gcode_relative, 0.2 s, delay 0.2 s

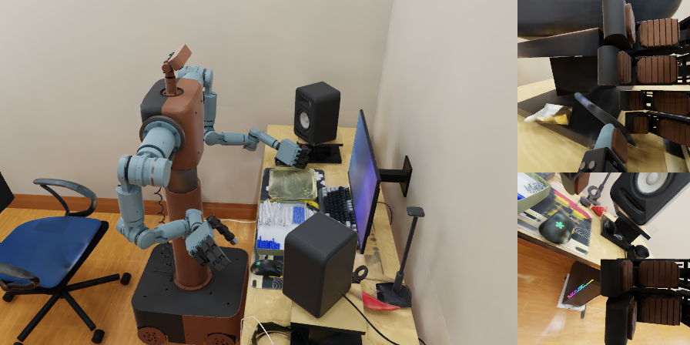R 270 -425 140, 76 1 -65, 0 100 0, 145, tips -79 -43 124, -126 -204 92, -101 -217 86, -14 -82 62, 5 -92 53. L 515 390 22, 49 78 -39, 87 -46 17, 8, tips -68 86 96, -69 107 104, -43 107 97, -12 82 61, 8 92 53. Camera 495 -1561 1272, -9 82 -56, 99 10 0

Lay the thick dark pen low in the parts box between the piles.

T2 G91 G1 X-4.8 Y-6.0 Z2.1 A-1.2 B0.7 C-0.8 S9.0
